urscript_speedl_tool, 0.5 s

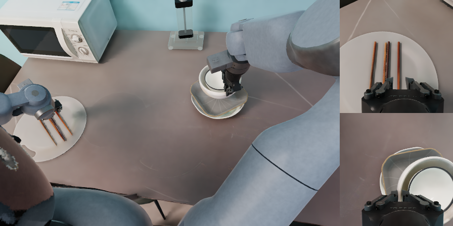R 130 708 526, -4 98 17, -26 -17 95, 9. L -577 786 539, -34 85 39, 76 0 65, 28. Camera 858, -9 84 54, 99 11 0

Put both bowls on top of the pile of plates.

speedl(in_tool([0.002, -0.010, 0.055, 0.00, 0.00, 0.00]), a=5) # right
rq_move(255) # right
speedl(in_tool([0.000, 0.000, 0.000, 0.00, 0.00, 0.00]), a=5) # left
rq_move(185) # left
